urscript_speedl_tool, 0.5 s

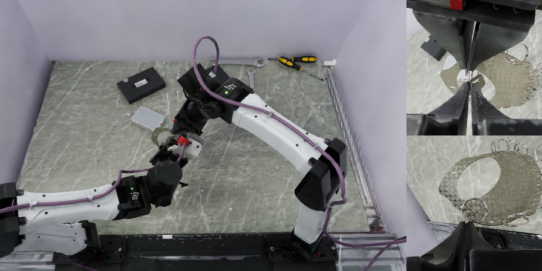R -55 721 452, -43 84 34, 77 54 -34, 1. L -69 733 420, 15 13 98, 87 46 -20, 3. Camera 952, 2 86 51, 100 -3 0

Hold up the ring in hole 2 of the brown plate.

speedl(in_tool([0.000, 0.000, 0.000, 0.00, 0.00, 0.00]), a=5) # right
rq_move(255) # right
speedl(in_tool([0.000, 0.000, 0.000, 0.00, 0.00, 0.00]), a=5) # left
rq_move(255) # left
